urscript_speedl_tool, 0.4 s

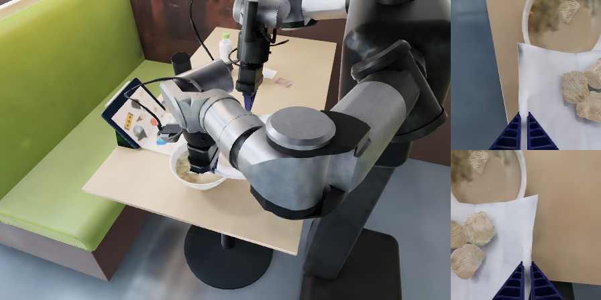R 66 591 782, -12 98 -17, 36 21 91, 9. L -33 591 543, 3 98 21, 38 -21 90, 9. Camera 818, 0 69 72, 100 0 0

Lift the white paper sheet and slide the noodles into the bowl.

speedl(in_tool([0.022, -0.001, -0.003, 0.00, -0.20, 0.05]), a=5) # right
rq_move(255) # right
speedl(in_tool([0.022, 0.000, -0.003, 0.01, -0.20, -0.04]), a=5) # left
rq_move(255) # left
